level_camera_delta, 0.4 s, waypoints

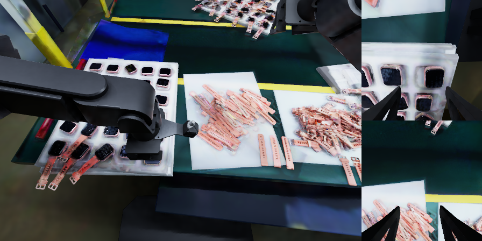R 277 247 425, 2 84 54, 100 -1 -4, 56. L -69 378 149, 1 100 -1, -2 -1 -100, 63. Base. Camera 464, 0 86 51, 100 0 0

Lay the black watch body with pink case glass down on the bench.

R500500500500500500501 L502510497501500501501 B500500500
